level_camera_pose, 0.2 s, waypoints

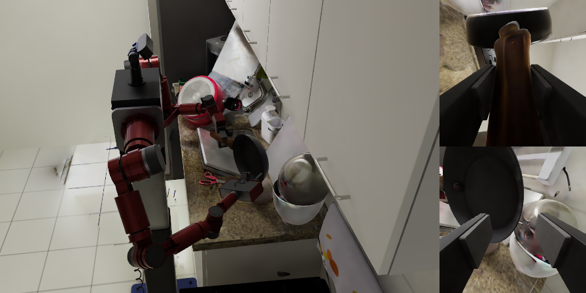R 141 1051 1317, 57 5 82, 79 -31 -52, 50. L 21 1072 1614, 17 -6 -98, -9 -99 5, 33. Camera 1459, 0 56 83, 100 0 0
R535763579557505582579469448050 L505768653517494402491401505033

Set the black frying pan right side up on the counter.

R536759580555504583579467449050 L505768653517494402491401505000
